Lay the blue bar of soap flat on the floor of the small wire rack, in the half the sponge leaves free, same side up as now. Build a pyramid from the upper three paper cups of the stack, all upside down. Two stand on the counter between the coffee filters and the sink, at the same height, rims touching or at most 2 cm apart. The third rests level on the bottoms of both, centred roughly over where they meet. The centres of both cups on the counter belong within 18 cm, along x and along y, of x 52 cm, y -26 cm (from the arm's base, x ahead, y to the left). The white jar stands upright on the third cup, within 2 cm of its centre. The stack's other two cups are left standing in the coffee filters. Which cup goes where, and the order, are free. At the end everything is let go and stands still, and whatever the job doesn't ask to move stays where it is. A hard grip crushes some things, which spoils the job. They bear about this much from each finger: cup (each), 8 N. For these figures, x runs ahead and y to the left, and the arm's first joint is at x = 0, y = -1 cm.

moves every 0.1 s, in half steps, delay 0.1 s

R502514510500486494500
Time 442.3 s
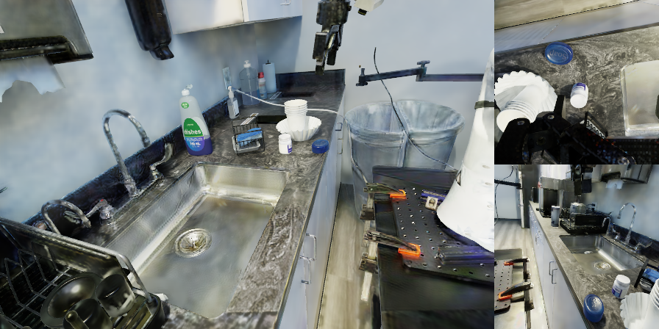C529 R549537429492598516445509417087e644455341

R503526517500472489500
R505538527500458483500
R505544535500452480500
R502544541500450480500
R502542544500448480500
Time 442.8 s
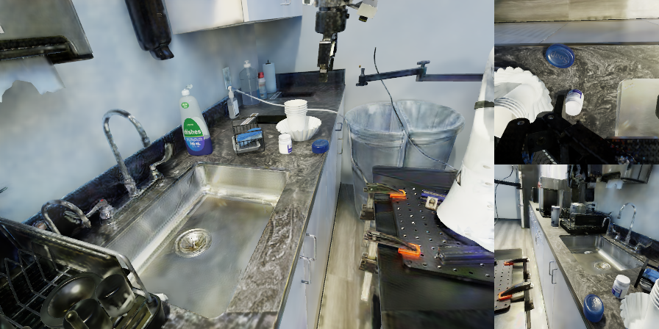C529 R550542431497599514462512408087e641453344

R499538547500448480500
R499536547501448479500
R498536548501448479500
R498536548501448479500
R498536548500448480500
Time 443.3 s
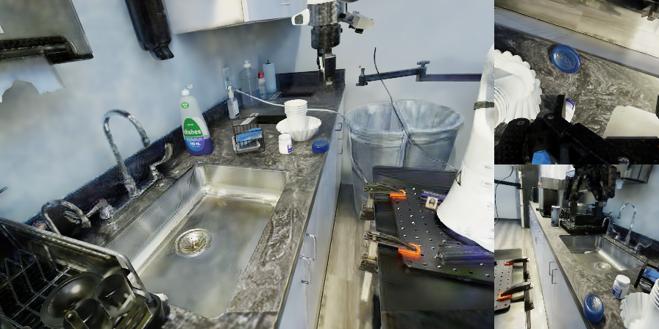C529 R552551436505599513494513401087e635450352

R499536550500448480500
R499536550503448480500
R499536550503448480500
R499538550503448480500
R499538550500450480500
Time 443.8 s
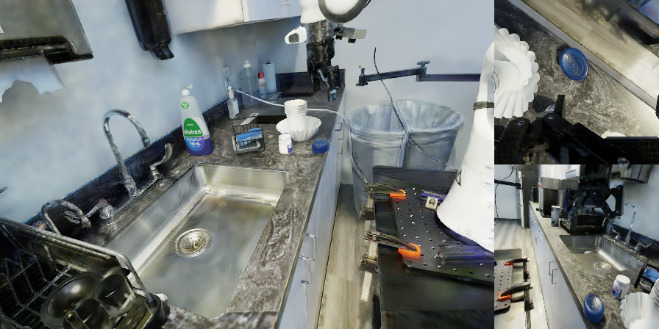C529 R553559441513598516526512404087e627449358

R499538550500450480500
R499536550501448479500
R499538550501448479500
R498538548501448479500
R498540548503450480500
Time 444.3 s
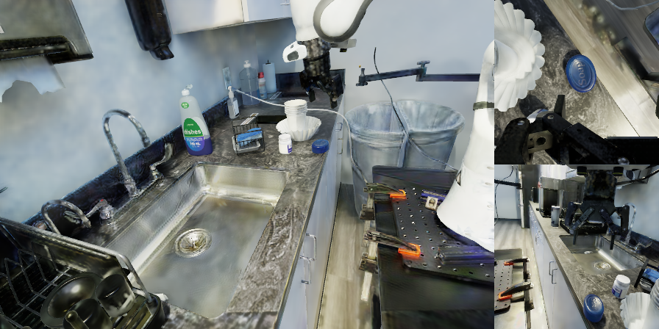C529 R554567447519596520556506417087e619448363

R498542548501450482500
R499546544501464487500
R498544540500478492500
R498540537501488496500
R498534534503492497500
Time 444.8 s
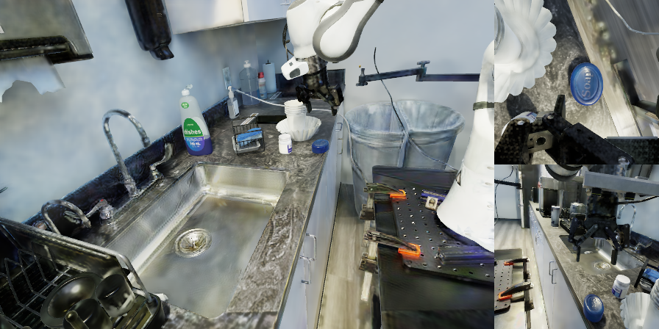C529 R554576452523595523573499432087e611449368

R496526533504494499500
R498520528
R498514528
R499512527
R499512527
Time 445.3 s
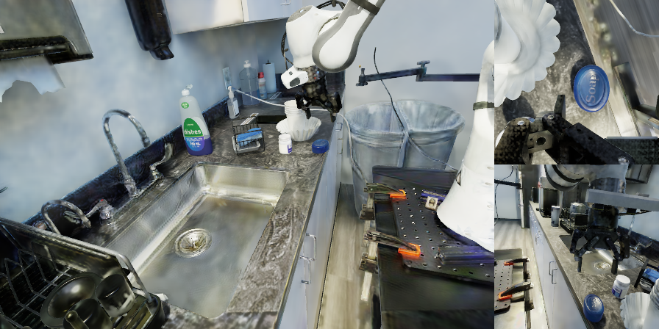C529 R554582454523594524574499433087e606450371

R500512528
R500508525
R500502523
R500498523
R500496520
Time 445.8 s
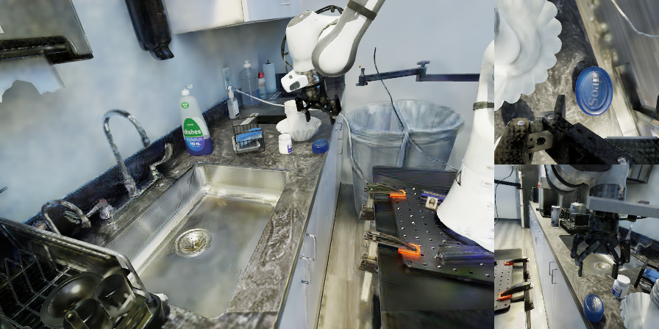C529 R554584455523594524575499433087e604450372

R500494520
R500494520
R500496517
R500498511
R500500506
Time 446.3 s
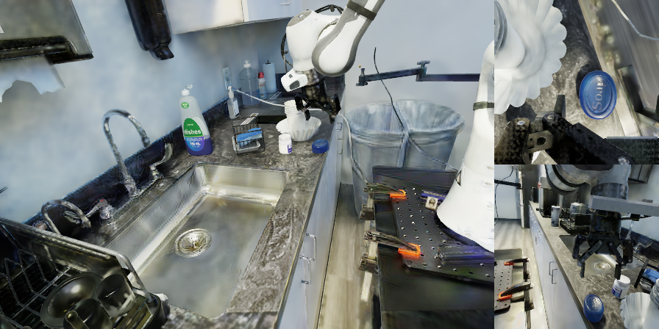C529 R554584457523594526575500434087e604450373

hold
hold
hold
hold
R501528499500502500484
R501558496500504500485
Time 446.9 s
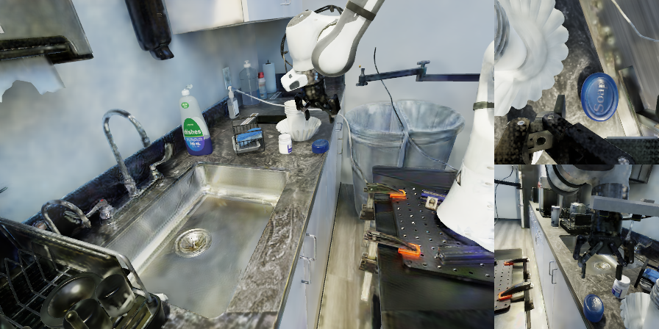C529 R554584458523594526575500434086e602451373

R504578496499506499488
R504588493499506499500
R504584493
R503572494
R503558497
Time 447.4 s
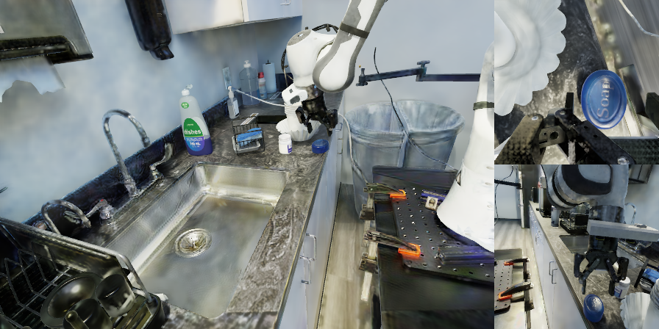C529 R554596457523594525575499434072e594454378

R501544499
R500534500
R499526501503506500500
R499522501503506500500
R499520501
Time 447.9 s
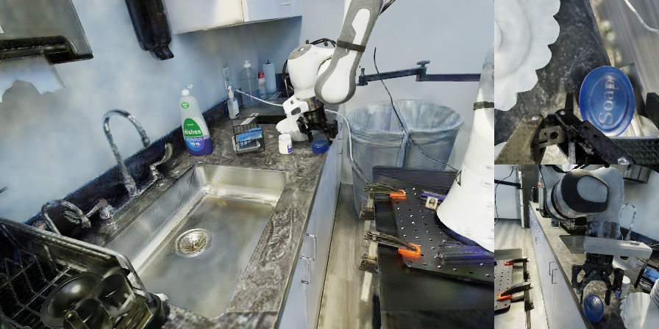C529 R555604457524594524575498434072e588457381

R499520501
R499520501
R499516501
R499510501
R500506503
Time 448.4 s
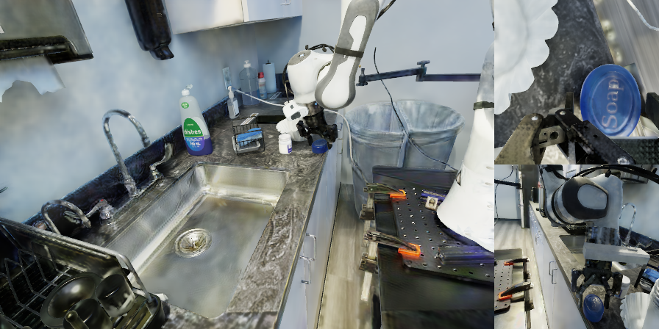C529 R555608457524594524575498434072e585458383

hold
hold
hold
hold
hold
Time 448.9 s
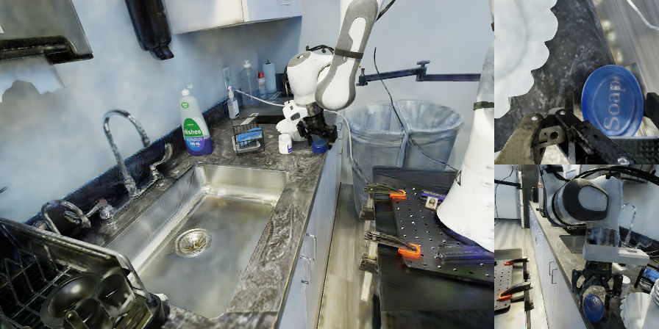C529 R555608457524594525574499432072e585459383

hold
hold
R499500499500498500460
R499500499500498500460
R500500497499498501460
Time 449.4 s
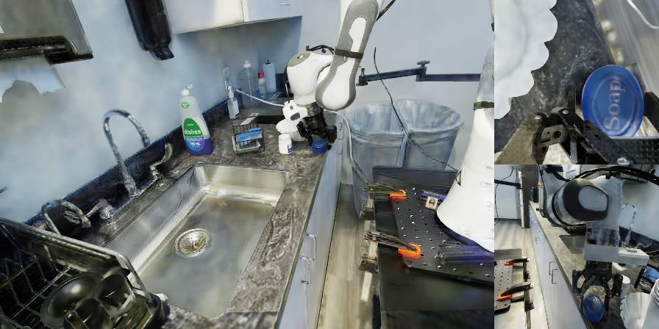C529 R554608457524594525573499432063e585458383

R500500497499500501460
R501452499499500501460
R500406497500500500460
R501360496500500500460
R503326491
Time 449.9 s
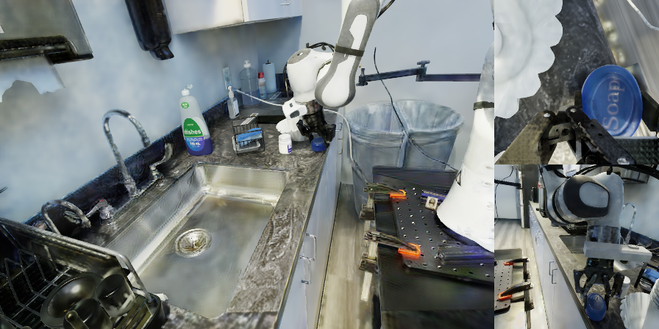C529 R554604459524594526573500432057e587457382

R503358483
R479394488494490500490
R456432496492482500490
R446458501491480497490
R430474515493476496490
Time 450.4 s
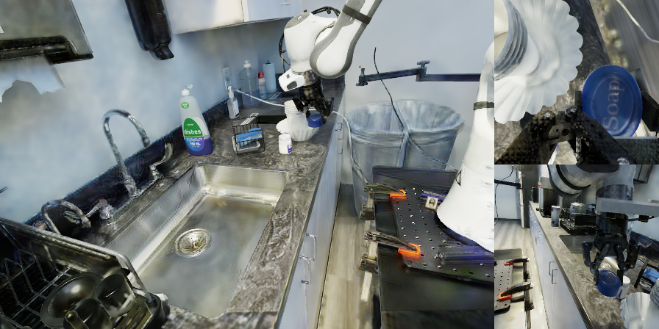C529 R551583462521593529576503435057e600451374

R420486525493474496490
R413496535493472496490
R428502528494478494490
R424506532494476494490
R419506535494474497490
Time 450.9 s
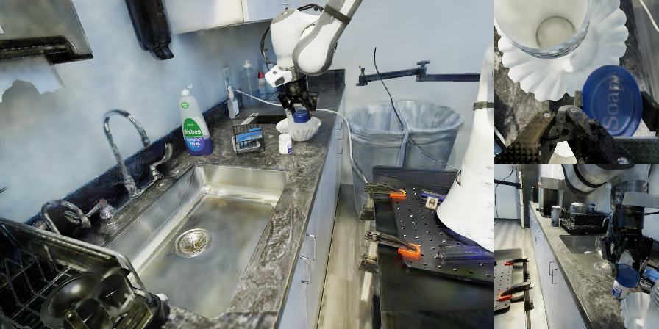C529 R539580468518593531585502447057e594453377

R406504540494470497490
R421502532496476499490
R419504535496476499490
R414506540494474500490
R406504545494470500490
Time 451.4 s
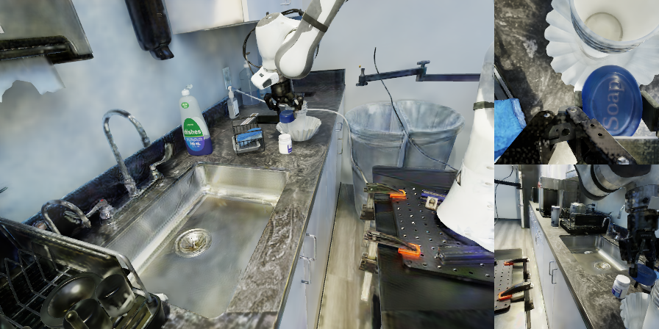C529 R527581474514593533592500460057e586457380

R423504537496476501490
R420506539496476501490
R414506540494474500490
R405504544494470500490
R420504537494476500490
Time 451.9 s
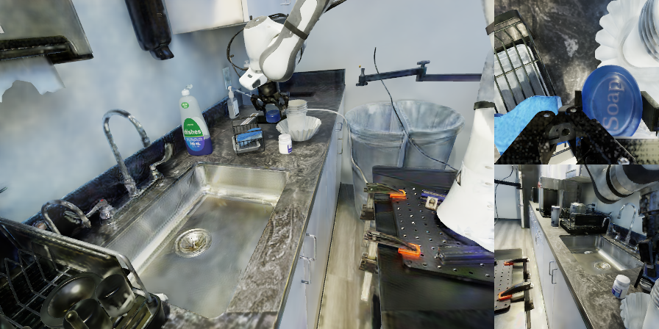C529 R514581482509593535597500474057e579462385

R420510537494480500490
R417516539494480500490
R412516542494480500490
R424516535494484500490
R433520532493490499490
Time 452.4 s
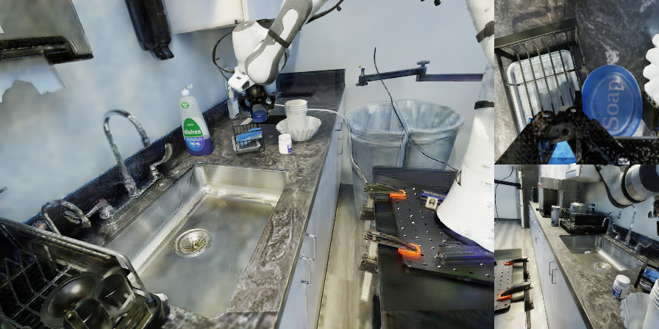C529 R501582490504593537599501487057e572469391

R442520525493494499490
R447520521493496499490
R452518515493498499490
R458514512491498497490
R463512506491498497490
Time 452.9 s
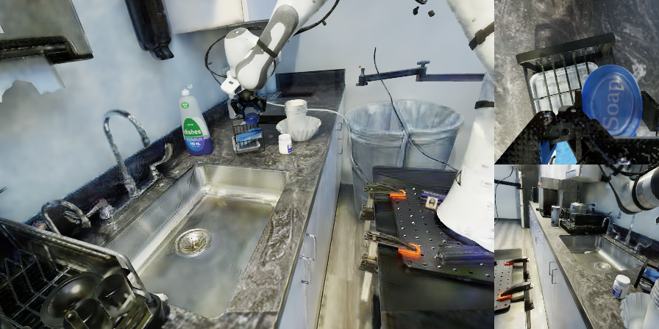C529 R494586496503593537599501489057e567477396

R466508503490498499490
R469508500492498500490
R472508500492498500490
R473508499492498500490
R474506495490498499490
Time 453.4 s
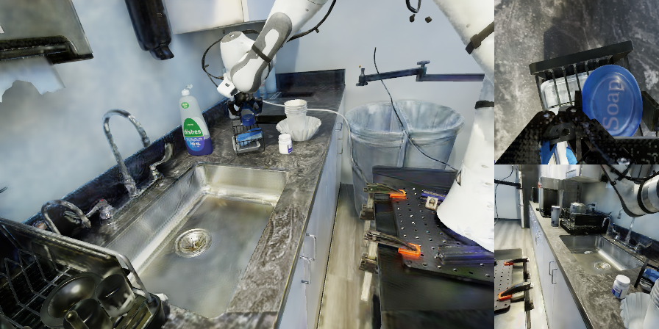C529 R490588500504593538599501489057e564481398

R479504490490498499490
R481500488490498499490
R484500485490498499490
R487498485490496499490
R488500483492496500490
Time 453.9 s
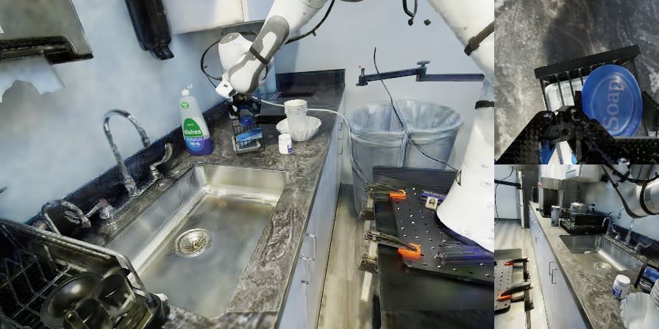C529 R489588501504593537599500489057e563483399

R490498487493498499490
R494500492
R496500496
hold
hold
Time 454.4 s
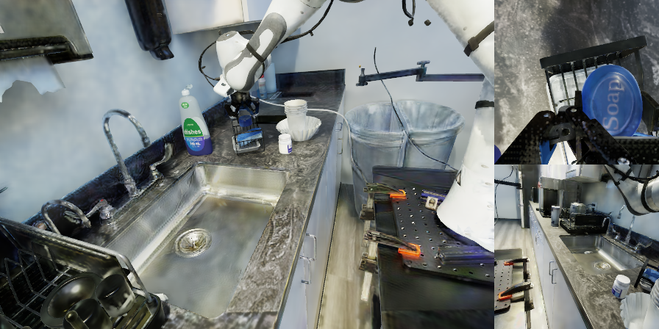C529 R487588499504594534600499490057e563483399

hold
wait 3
R500516503
R500532503
R499542504501498501490
R496544507
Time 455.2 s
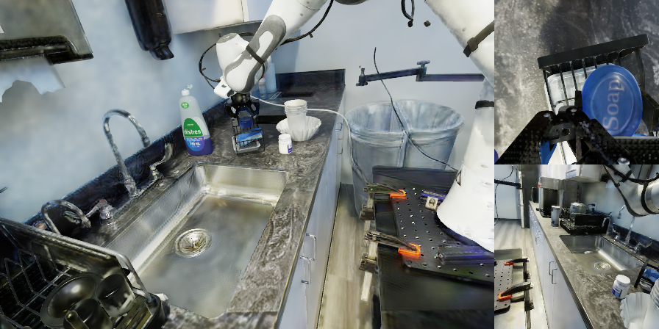C529 R488590498505594533599498490057e563484400

R492538509
R490528510
R490516510
R489514509
R490514507
